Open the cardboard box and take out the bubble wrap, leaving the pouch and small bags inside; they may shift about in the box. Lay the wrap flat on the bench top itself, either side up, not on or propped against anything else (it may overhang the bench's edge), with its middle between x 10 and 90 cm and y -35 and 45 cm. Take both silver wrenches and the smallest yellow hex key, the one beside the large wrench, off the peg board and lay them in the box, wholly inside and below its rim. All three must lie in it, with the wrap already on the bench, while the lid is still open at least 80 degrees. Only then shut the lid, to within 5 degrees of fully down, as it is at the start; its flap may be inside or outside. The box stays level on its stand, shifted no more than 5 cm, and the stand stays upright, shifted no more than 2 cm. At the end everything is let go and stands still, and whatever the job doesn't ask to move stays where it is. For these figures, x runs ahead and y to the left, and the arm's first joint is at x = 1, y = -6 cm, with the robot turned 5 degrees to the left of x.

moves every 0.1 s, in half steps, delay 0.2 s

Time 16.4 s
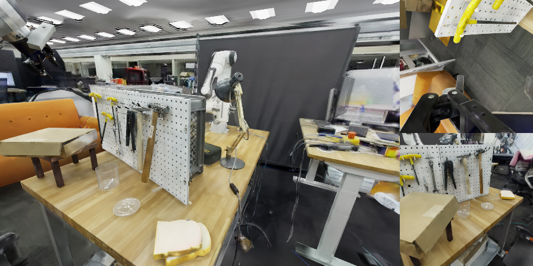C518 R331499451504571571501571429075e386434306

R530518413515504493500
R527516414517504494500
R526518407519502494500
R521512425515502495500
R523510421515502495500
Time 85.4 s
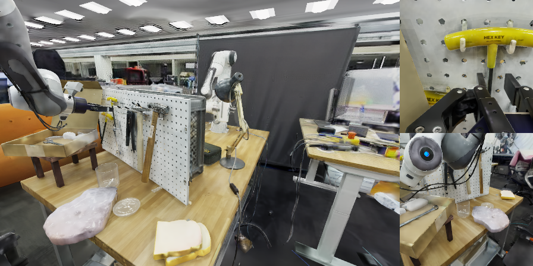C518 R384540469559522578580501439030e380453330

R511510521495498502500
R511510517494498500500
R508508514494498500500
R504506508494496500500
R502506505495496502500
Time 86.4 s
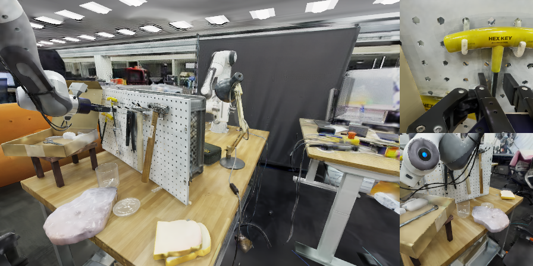C518 R386541472558523578580501440022e381455332

R502498501500500500492
R502498501500500500493
R502498501500500500494
R502498501500500500494
hold
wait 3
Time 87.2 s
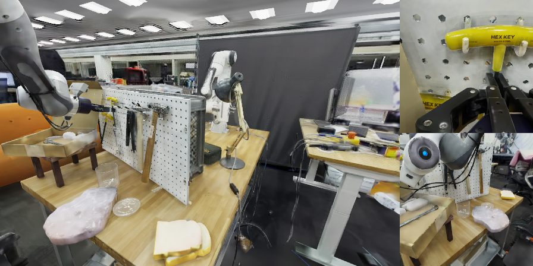C518 R386541472558524578580500441007e381454332

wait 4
R501484498
R501470498
R488462481493500506494
R475454463487502512494
R469456446479502518494
R463466433475502521494
R469480433479502518494
R476492433479502516494
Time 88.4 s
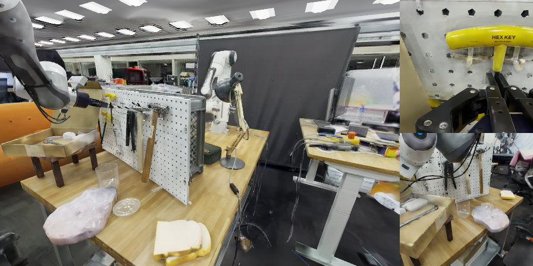C518 R383535470555534576581501441007e382450328

R479500435480502514494
R482504440480502514494
R484502445483502511494
R486502452486502510494
R486504452486502508494
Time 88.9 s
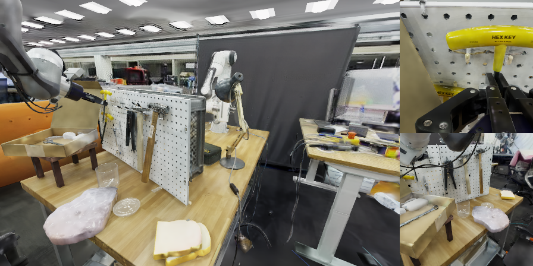C518 R380532464551546572581502441007e384445323

R486504452486502510494
R484504451486502510494
R486502457488504508494
R489504462492504505494
R492506465492502504494
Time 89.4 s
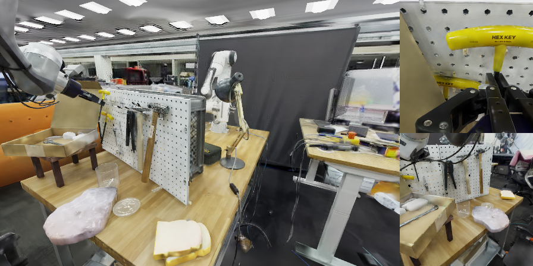C518 R379531461549553569581503441007e385443320

R491510467493502502494
R492510469495502502494
R491508471495502502494
R494504476
R496500482
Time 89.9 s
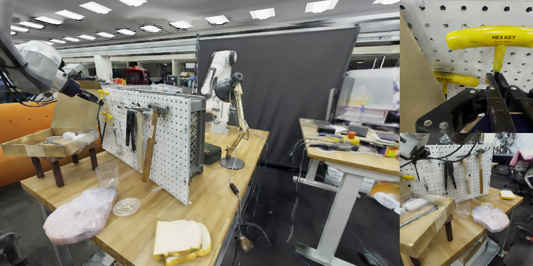C518 R378532459548555568580503441007e385442319

R500498489
hold
hold
R500502504
R500502504
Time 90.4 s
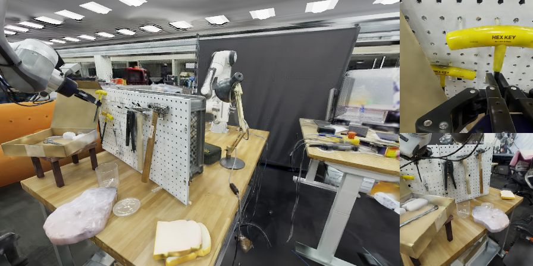C518 R377532456548556567580502440007e384440317

R500502504
R500502504
R500502504
R500502504
R500502504
R500502504
R496504499496504505494
R495504492493508508494
R489506479485514518494
R484504468479520522494
R483502460475524527494
R485498454473526528494
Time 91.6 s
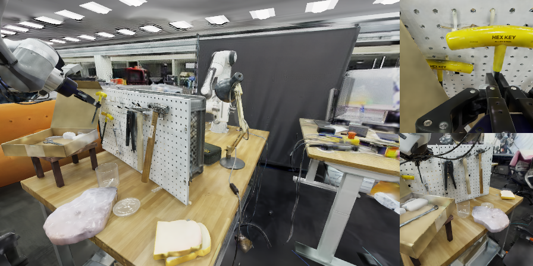C518 R376534454547565560576504435007e384440316

R486498450472526530494
R489498449472526530494
R489500449470526529494
R489502449469526531494
R484504450469528531494
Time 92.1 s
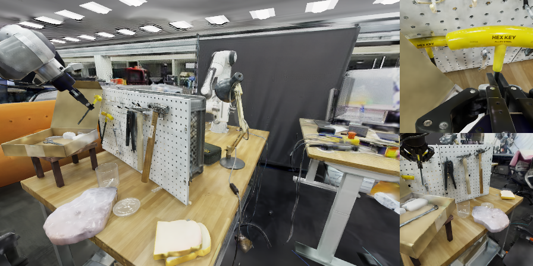C518 R373536445540583538562506422007e385439315

R482504451471528532494
R474510454475528533494
R466516460477530534494
R456526464481532535494
R445532471484534537494
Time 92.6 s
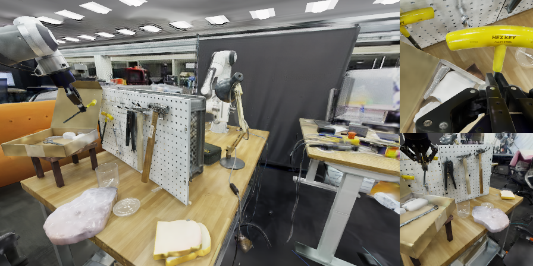C518 R368538435525595517545503411007e387439315

R439538475486538538494
R434540478489540536494
R432540481491542537494
R430540483492542538494
R432542481492544538494
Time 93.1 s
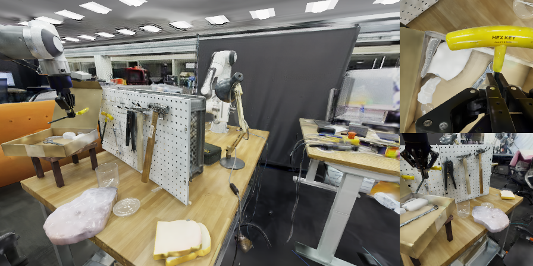C518 R357545429504600504525503403007e389441317

R434542478493544536494
R438554477494542534494
R441566476493538531494
R460552481494528521494
R477560487498518512494
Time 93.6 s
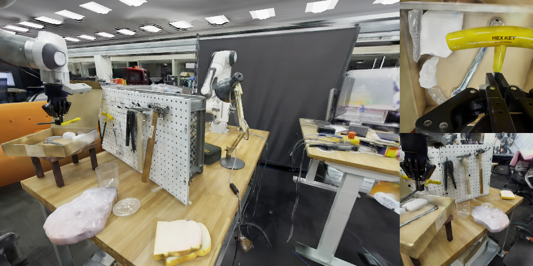C518 R344553426482598501500501400007e390443320

R489562494500512506494
R492560497500508504494
R496558499499506502494
R500552500
R502544501
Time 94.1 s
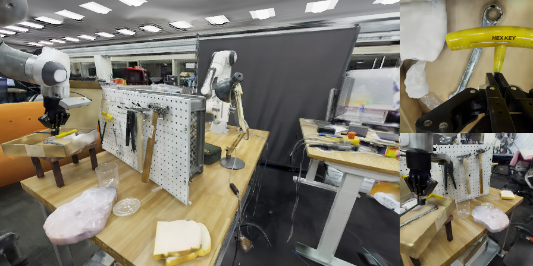C518 R341565424476597501493500400007e392446324

R502536501
R502526501
R502522501
R502520501
R502522501
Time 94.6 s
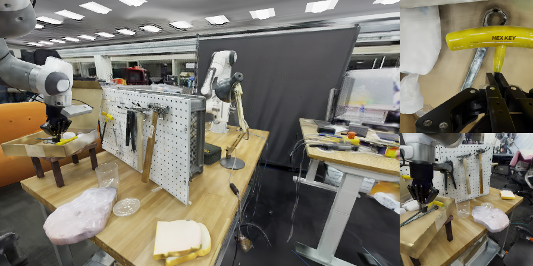C518 R341571424474597501493499400007e393449327

R502522501
R502522501
R502516501
R502512501
R502506501501504496515
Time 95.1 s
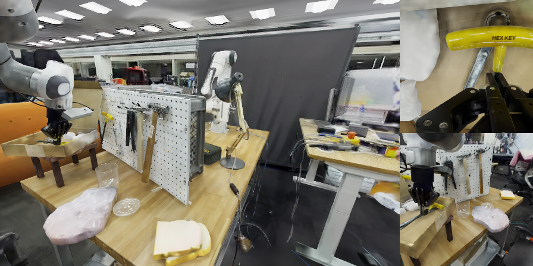C518 R341574424474597501493499400007e393450328

R502504501501502496515
R504504501501502496515
R502504501501502496506
hold
hold
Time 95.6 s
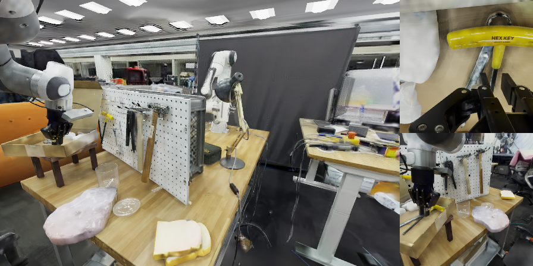C518 R341575424475597501492499400022e393451328

hold
hold
hold
hold
hold
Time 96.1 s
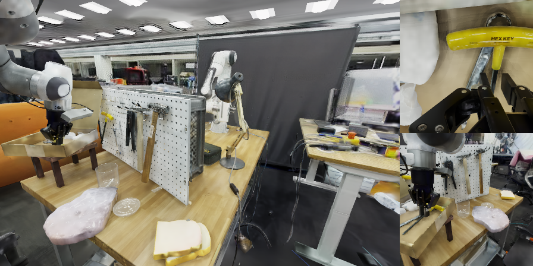C518 R341575424476597502492500400022e393450328

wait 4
R502480501
R502460501
R504418501
R504380500501498498500
R518374502502490488500
R530384505506482477500
R540416508511474470505
R545446510513470464505
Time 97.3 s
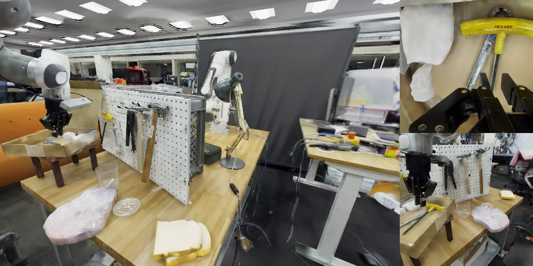C518 R343560427481598505495504400022e392446323

R548464514512468462505
R551472517512468462500
R553470519513468460500
R554468520513466460500
R554466522513466460505
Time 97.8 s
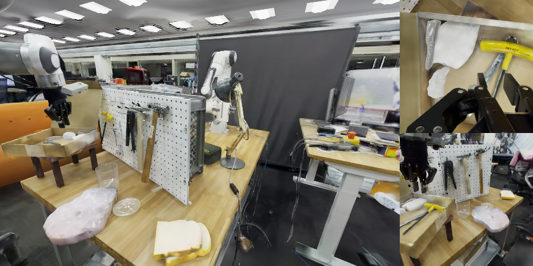C518 R351554431502599515515515402028e388442319

R552466521513466460505
R552472521515466461505
R552478521515466461500
R553492519515466461500
R553504517516468461500
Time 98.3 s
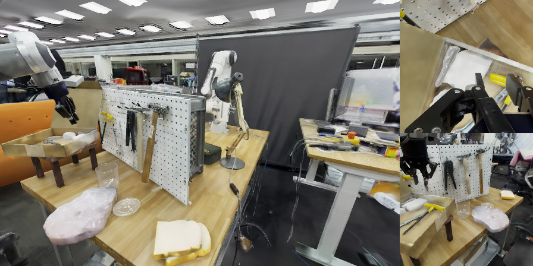C518 R360550437523593528539518410034e386441318

R551512517516468461500
R549518516516470463500
R547520517516470463500
R546524521518472464500
R542526524517472466500
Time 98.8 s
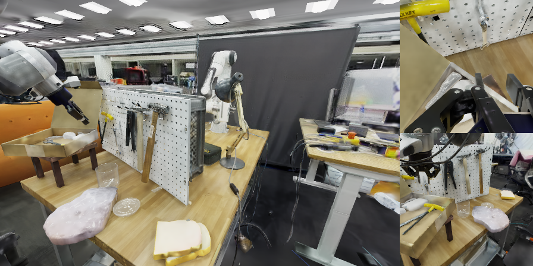C518 R369552441537582543560514422034e384441318

R539526523516474469500
R529518519511482476500
R525514518509484480500
R522508516508486484500
R520506516509488486500
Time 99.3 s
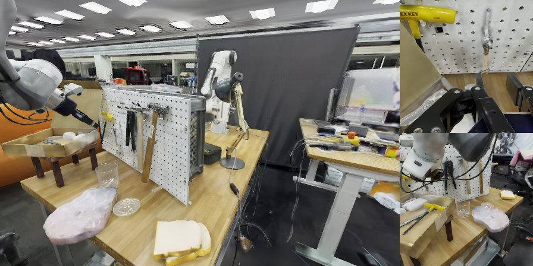C518 R376557445544569558576507435034e383443320

R520506514507490486500
R517506513506494489500
R515506512506494489500
R515504512506494489500
R517504513506494489500
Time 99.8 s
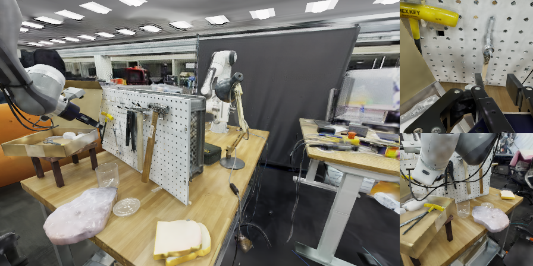C518 R380559447544562565582502442034e383445322

R514500509505498491500
R510498508504500495500
R506496507
R506494507
R506494507
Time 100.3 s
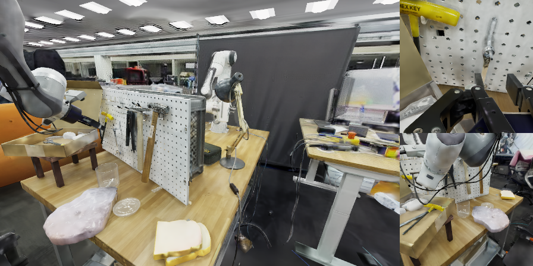C518 R381560448544559568584500446034e383446323

R507494505
R506494507
R504494506
R502494505
R500496504
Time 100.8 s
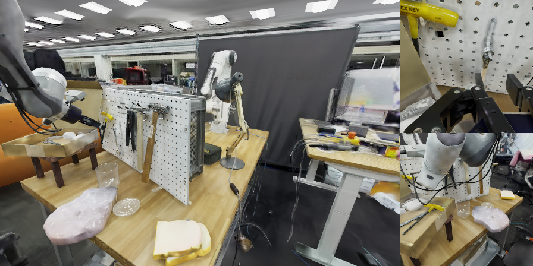C518 R381560448545558568584500445034e383446323

hold
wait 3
R508512512
R517522523
R527536542
R532544552
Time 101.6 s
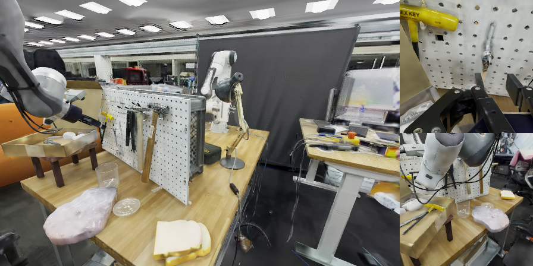C518 R383559449546557568583499444034e383447325

R531546554499496502500
R519536541
R515532535498496506500
R510526531498496506500
R509524529498496506500
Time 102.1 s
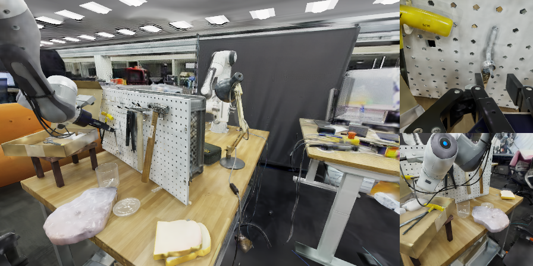C518 R388566457547556568583498444034e383452330

R509522527498496506500
R506518519498496506500
R506518517498496506500
R505516517498496506500
R505518517498496506500
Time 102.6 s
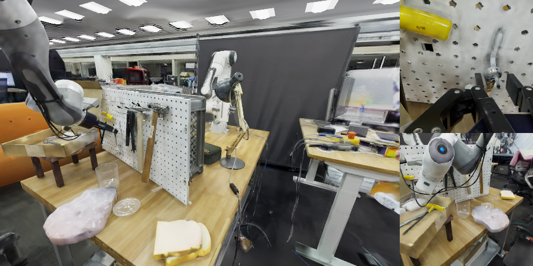C518 R390568460547556568583499444034e384456333

R506518517498496506500
R503516514498496506500
R503512510498496506500
R500510506496496505500
R499508504496496505500
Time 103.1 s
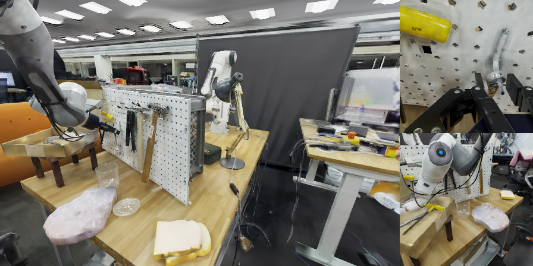C518 R392570463547556569583499444034e385458335

R499506502496496505500
R497506501496496505466
R500504500497496503466
R500504500497498501469
R498502499498498499478
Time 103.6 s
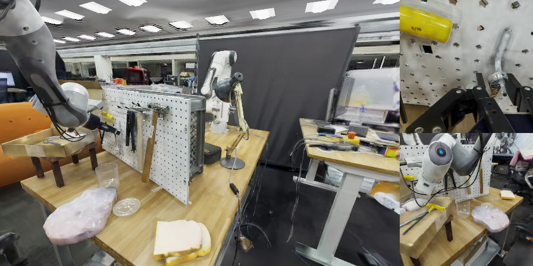C518 R392571463545557569583500445027e385459335

R498502499498498499481
R498502499500500500481
R498502499500500500481
hold
hold
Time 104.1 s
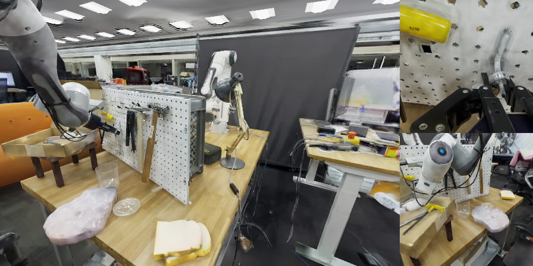C518 R392571463545557569584500446019e386459335

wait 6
R498496499
R501488498
R494488487
R487490478
R483490472
R484490473
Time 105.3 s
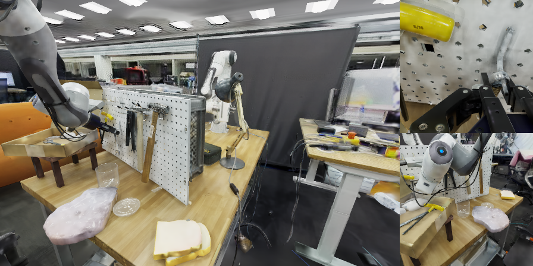C518 R391571463544557569584500446019e386459335

R482490468
R479490465
R477490464
R476490461
R473490462
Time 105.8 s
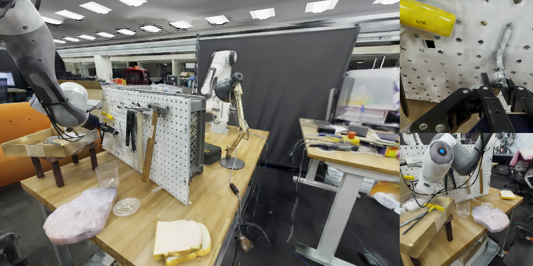C518 R390571462545558569584499446019e386458335

R475490465
R478490468
R480490473
R483490477
R484490479
